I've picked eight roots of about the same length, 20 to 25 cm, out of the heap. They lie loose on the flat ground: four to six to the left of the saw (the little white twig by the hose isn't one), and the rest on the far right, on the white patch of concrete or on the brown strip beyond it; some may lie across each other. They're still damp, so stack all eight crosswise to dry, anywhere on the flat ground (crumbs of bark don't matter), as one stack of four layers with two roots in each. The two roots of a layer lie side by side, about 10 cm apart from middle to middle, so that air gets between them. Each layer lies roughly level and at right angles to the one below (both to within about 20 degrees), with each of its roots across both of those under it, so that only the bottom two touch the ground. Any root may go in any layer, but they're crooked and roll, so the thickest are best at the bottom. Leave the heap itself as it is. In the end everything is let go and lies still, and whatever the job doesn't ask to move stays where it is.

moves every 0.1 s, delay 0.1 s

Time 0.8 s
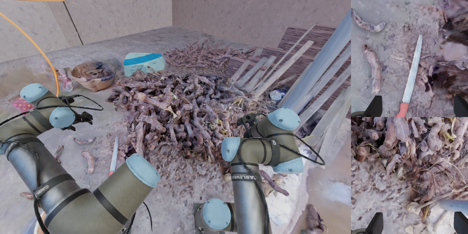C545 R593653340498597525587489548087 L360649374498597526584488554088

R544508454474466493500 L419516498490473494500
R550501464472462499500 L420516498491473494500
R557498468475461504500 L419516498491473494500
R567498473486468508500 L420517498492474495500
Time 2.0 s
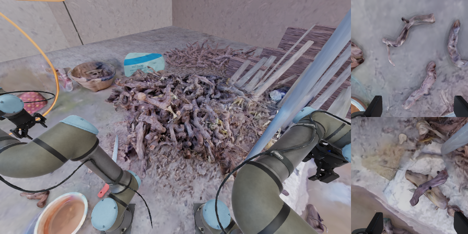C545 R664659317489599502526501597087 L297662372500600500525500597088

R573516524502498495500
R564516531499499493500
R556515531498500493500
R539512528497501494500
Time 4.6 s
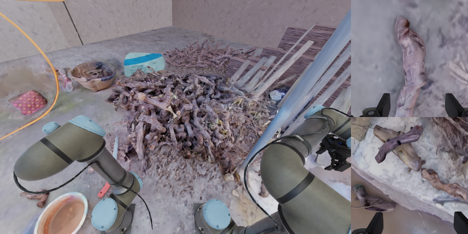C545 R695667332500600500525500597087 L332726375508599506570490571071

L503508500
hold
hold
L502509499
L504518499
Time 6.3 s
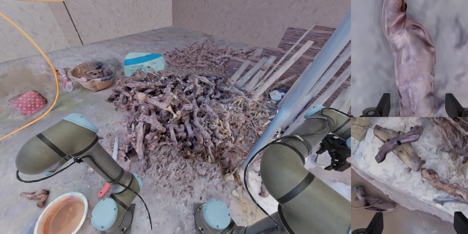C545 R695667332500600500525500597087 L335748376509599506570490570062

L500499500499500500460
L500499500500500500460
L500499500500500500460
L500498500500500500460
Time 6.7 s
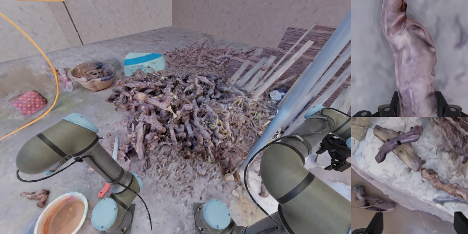C545 R695667332500600500525500597087 L335748376509599506570490570046

L500499500500500500460
hold
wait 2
L499487500
L500474500
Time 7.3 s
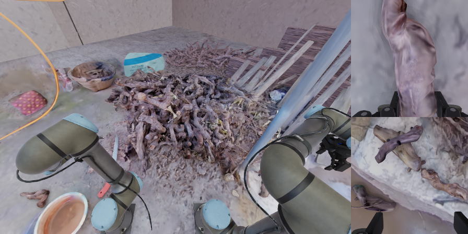C545 R695667332500600500525500597087 L335747376509599505570490570046

L503458497500499500490
L506452495500498501490
L520447486499491502490
L533447478498486504490
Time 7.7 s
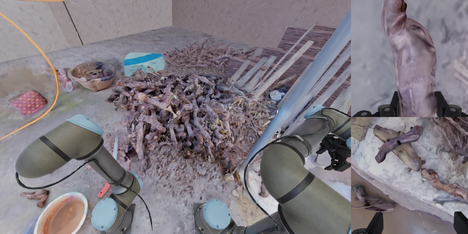C545 R695667332500600500525500597087 L337730374507600506568491573046

L549450468497480505490
L553452464497478505490
L557455461497477505490
L557457461498477505490
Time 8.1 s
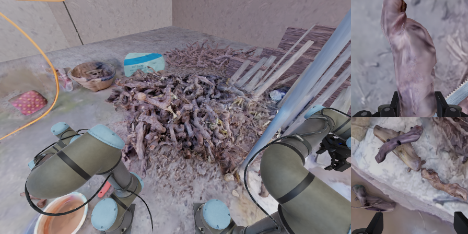C545 R695667332500600500525500597087 L355712361500600503546497589046

L559459460498477506490
L559460460499477506490
L561462460499478505490
L563464461500479504490
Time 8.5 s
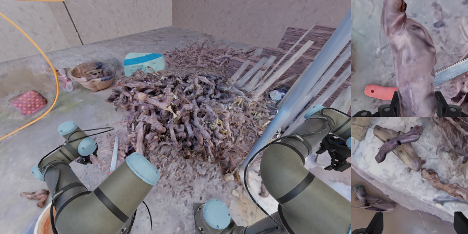C545 R695667332500600500525500597087 L377696347492600500519501598046

L566468462500480503490
L568471464500481502490
L572479467500483500490
L575483471500485499490
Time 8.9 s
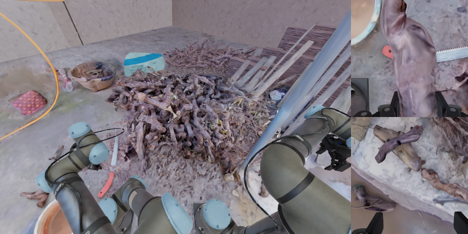C545 R695667332500600500525500597087 L405685332490599498492501600046

L577492475500487498490
L579498478500488497490
L579509480501488496490
L579516482501487496490
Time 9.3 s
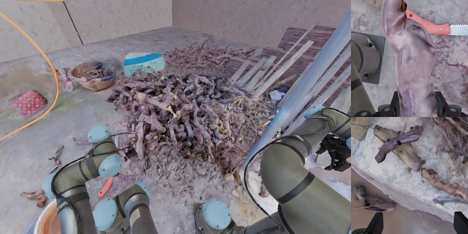C545 R695667332500600500525500597087 L430684325493600497478501598046

L578525485502486497490
L577530487503486497490
L573539492504486498490
L570545496504486498490
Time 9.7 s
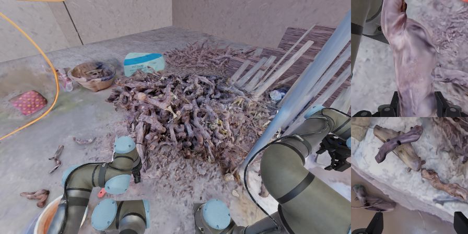C545 R695667332500600500525500597087 L461696320497600501459498591046

L562553506504488499490
L556558512504490500490
L545564521504493501490
L539567525504495501490
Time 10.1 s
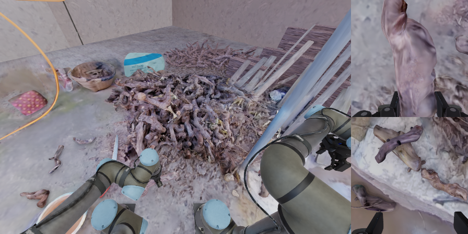C545 R695667332500600500525500597087 L480714325497600506449493586046

L526567525503497501490
L518565520502499502490
L507552511
L503540504
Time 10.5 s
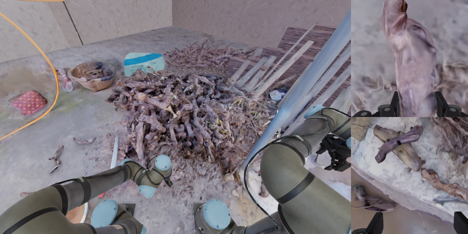C545 R695667332500600500525500597087 L488737333496599510447489584046

L500520499
L499510498
L499501498
hold
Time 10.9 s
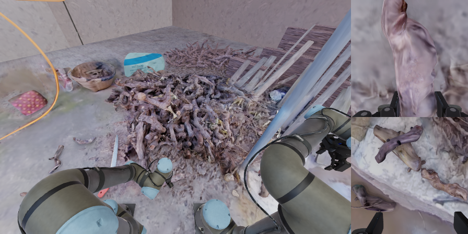C545 R695667332500600500525500597087 L488742333495599510447489584046

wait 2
L500504499
L500506499
L500509500499499499490
L500508500
L500509500
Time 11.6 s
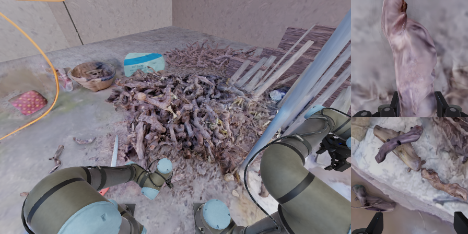C545 R695667332500600500525500597087 L488744333496600509446490584046

L500508499
L500507499
L500506499
L500505499
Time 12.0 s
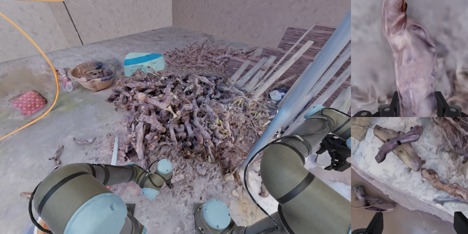C545 R695667332500600500525500597087 L488747333496600509446490584046

L500504499
L500503499
L500503500
L500503500
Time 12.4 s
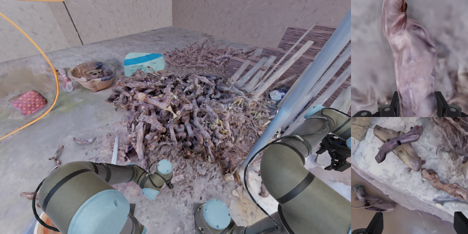C545 R695667332500600500525500597087 L488748333496600509447490584046

L500502500
L500502499
L500502499
L499503499
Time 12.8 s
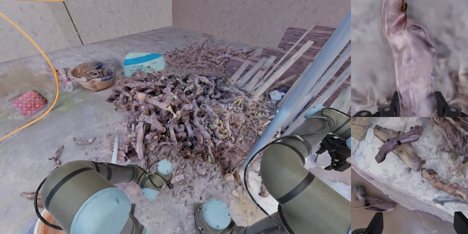C545 R695667332500600500525500597087 L488748333496600509447490584046

L500503500
L500503500
L500502500
L500502500
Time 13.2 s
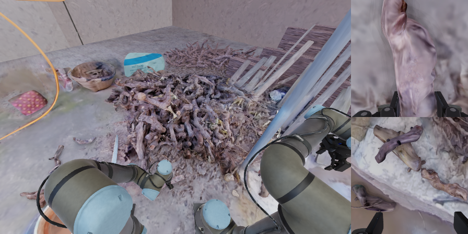C545 R695667332500600500525500597087 L488749333496600509446490584046

L500502500
L500503500
L500500500
L500500500
